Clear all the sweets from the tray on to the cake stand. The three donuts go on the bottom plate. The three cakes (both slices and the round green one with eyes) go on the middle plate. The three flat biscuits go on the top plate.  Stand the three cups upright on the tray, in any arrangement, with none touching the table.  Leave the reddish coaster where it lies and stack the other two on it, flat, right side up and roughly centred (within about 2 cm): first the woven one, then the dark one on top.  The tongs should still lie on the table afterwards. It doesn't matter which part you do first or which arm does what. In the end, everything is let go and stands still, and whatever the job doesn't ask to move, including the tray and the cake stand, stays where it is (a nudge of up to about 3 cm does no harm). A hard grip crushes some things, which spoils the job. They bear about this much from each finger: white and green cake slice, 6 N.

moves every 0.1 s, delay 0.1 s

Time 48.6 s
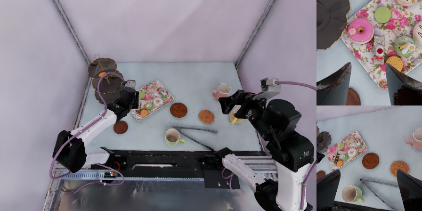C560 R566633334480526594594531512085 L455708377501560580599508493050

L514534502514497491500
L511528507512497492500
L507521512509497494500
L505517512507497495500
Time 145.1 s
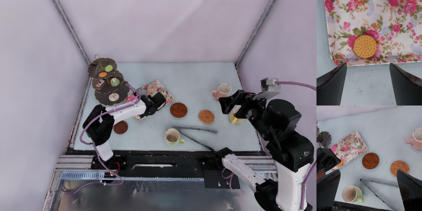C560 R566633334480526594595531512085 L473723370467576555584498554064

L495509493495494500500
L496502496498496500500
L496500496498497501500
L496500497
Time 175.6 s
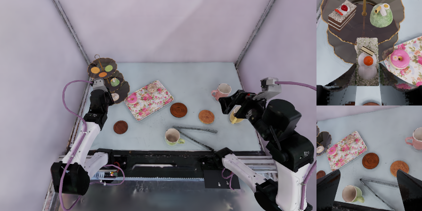C560 R566633334480526594595531512085 L420691379482538591598496521027

L499485502510512504500
L504483507510511502500
L507486511509510501500
L507487513508508501500
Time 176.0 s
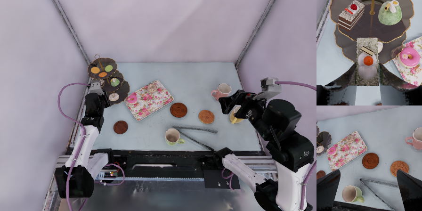C560 R566633334480526594595531512085 L416692377484535592598500517027

L507489514508507500500
L506491514507507500500
L505491514507506500500
L505489511507506500500
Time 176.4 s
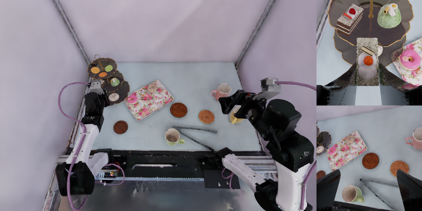C560 R566633334480526594595531512085 L415692380485534593599501515027

L507488509507506500500
L508487506507506499500
L508487506506506499500
L508488505506505499500
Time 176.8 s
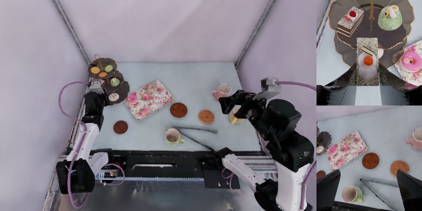C560 R566633334480526594595531512085 L415693381486533593599501515027

L508488505506505499500
L508488505506505499500
L508488505506505499500
L508488505506505499500
L508489505506505499500
L508489505505505499500
L507490504505504499500
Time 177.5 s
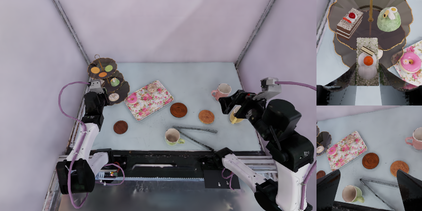C560 R566633334480526594595531512085 L415692381487532594599501514027

L506491503504504499500
L506491503504504499500
L506491503504504499500
L505491503504503499500
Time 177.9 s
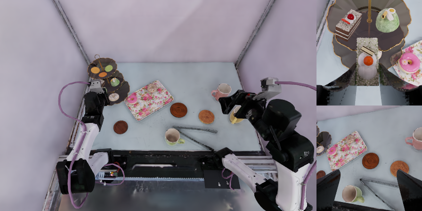C560 R566633334480526594595531512085 L416692382487531594599501513027

L505491503504503499500
L505491503504503500500
L505491503504503500500
L505491503504503500500
L505491503504503499500
L505492503504503499500
L505492502503503499500
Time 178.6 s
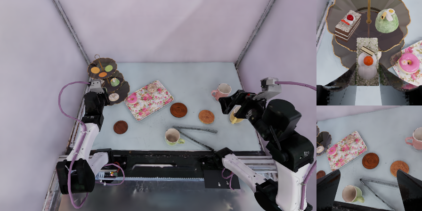C560 R566633334480526594595531512085 L416691382488531594599501513027

L504493502503502499500
L504494502503502499500
L504494502503502499500
L500494511502502499500
L497493520502502499500
L495495530502502499500
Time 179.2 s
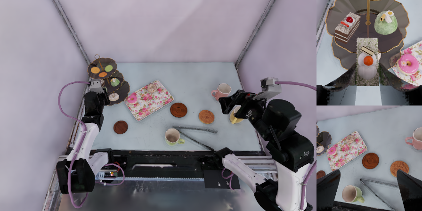C560 R566633334480526594595531512085 L416692383488531594599500512027

L494489537504502500500
L496480540508503500500
L497477540509503500500
L499480533510503500500
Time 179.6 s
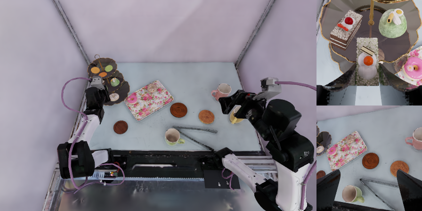C560 R566633334480526594595531512085 L413698391488536592599500513027

L501484527509502500500
L501488519508502500500
L502492513507502500500
L502495509506502500500
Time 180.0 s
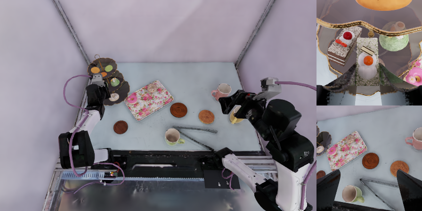C560 R566633334480526594595531512085 L413698397488533594599500512027

L503497506505502500500
L503497504504502500512
L503497503503502500512
L503497503502502500509
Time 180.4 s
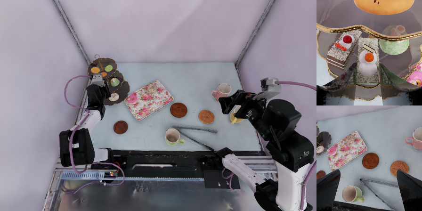C560 R566633334480526594595531512085 L412698398488530595599500512034

L503498502
L503499502
L503499502
L503492501503502500500
L503485500505502500500
L505481488505502500500
L506477476504502500500
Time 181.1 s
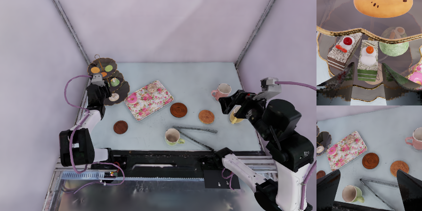C560 R566633334480526594595531512085 L412697398488529595599500512039

L508475457504502500500
L509478444502502500500
L522495447497502497540
L533512456491502495540
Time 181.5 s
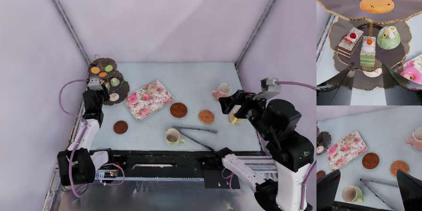C560 R566633334480526594595531512085 L414688386488521597599500512045

L548530484486500493534
L558543506482498492507
L558544521484494494500
L554536529488491495500
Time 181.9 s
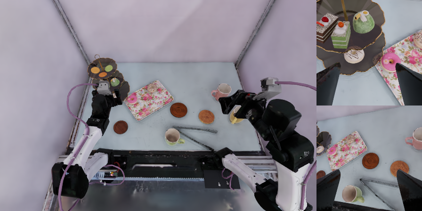C560 R566633334480526594595531512085 L431693381495530595600498506083

L550515536496489496500
L550495543505488495500
L552489550508488494500
L554495551507489495500
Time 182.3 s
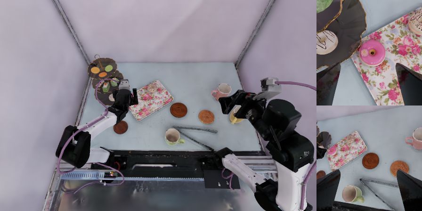C560 R566633334480526594595531512085 L449708390491545589600502509083

L556501547506490496500
L558502544506490496500
L559506539506491497500
L558509536506492498500
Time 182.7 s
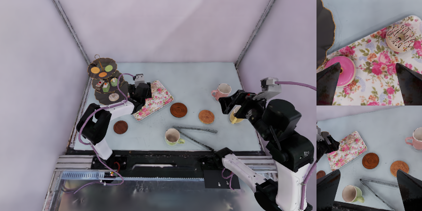C560 R566633334480526594595531512085 L467714404486544589599503514083

L546514531505493499500
L535518527504493499500
L519515522504494498500
L510510520505495497500
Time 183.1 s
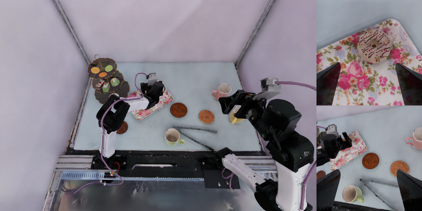C560 R566633334480526594595531512085 L481723413483543589598505517083

L505499514505496496500
L505491511505497496500
L505486509505497496500
L506485508505497496500
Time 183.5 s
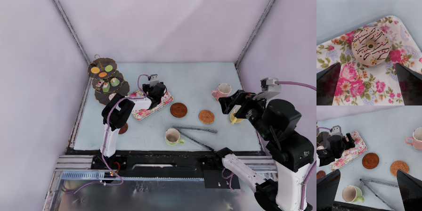C560 R566633334480526594595531512085 L483727415482542589598505518083

L504487507504497497500
L504488506504498497500
L504489506504498497500
L504489506503498497500
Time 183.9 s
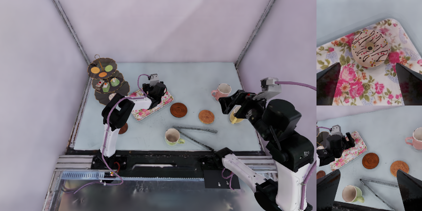C560 R566633334480526594595531512085 L483727415481541589598505518083

L504490505503498497500
L504491505503498497500
L504490505503498497500
L504490505503498497500
L503491505502498497500
L504491505502498498500
L504491505502498498500
L504491504502498497500
L503491504502498498500
L503492504502498498500
L504491504502498498500
L503492504502498498500
L503492504502498498500
L503492504502498498500
L503491504502498498500
L503492504502498498500
L502492504502498498500
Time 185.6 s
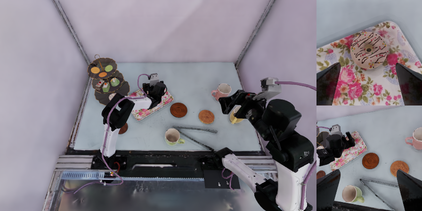C560 R566633334480526594595531512085 L483726416482541590598504519083

L502494503502498498500
L502495503501498498500
L500502509
L498509514
L498509513
L498512514
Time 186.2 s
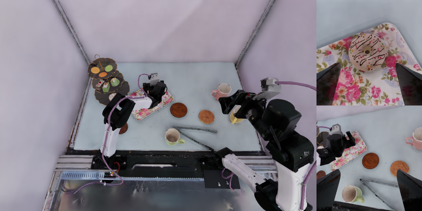C560 R566633334480526594595531512085 L483727417481540589598503519083

L499508515
L502505516503500497500
L503504515503501498500
L503503513502501498500
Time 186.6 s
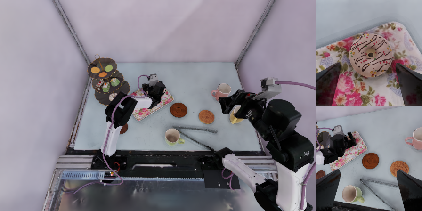C560 R566633334480526594595531512085 L481732420479541589598503521084

L504502512
L504501513502502498500
L503501512
L503501511
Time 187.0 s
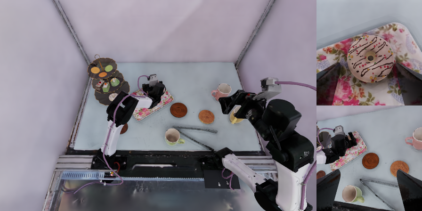C560 R566633334480526594595531512085 L481734421479540589598503521084

L503500510
L504500508
L504500506
L503500505
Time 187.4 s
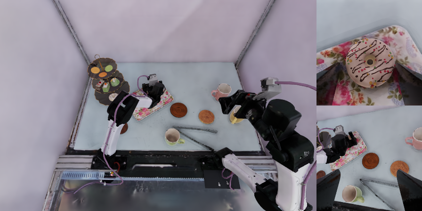C560 R566633334480526594595531512085 L481735423480539590598502521084

L503500504
L503500504
L503500504
L503500504
L503500504
L502500504
L501500503
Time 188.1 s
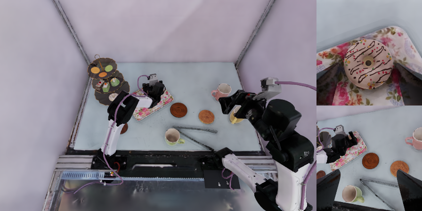C560 R566633334480526594595531512085 L482735424481539590598501521084

hold
hold
hold
L500499500500500500495
L500499500500500500495
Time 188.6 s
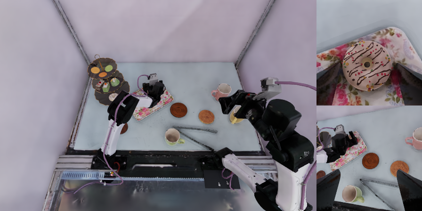C560 R566633334480526594595531512085 L482735424481539590598501520083

L500500500500499500494
L500500500500499500494
L499500500500499500494
L499500499499499500494
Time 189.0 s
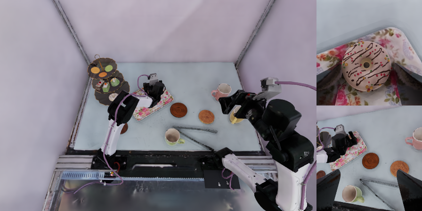C560 R566633334480526594595531512085 L482735424481539590598501520075

L499500499499499500494
L499499499499499500494
L499500499500499500494
L499500499500499500494
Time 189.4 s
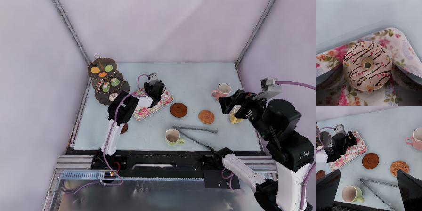C560 R566633334480526594595531512085 L482735424481539590598501520067

L499500499500499500494
L499500499500499500494
L498500499500499500495
L499499499500499500495
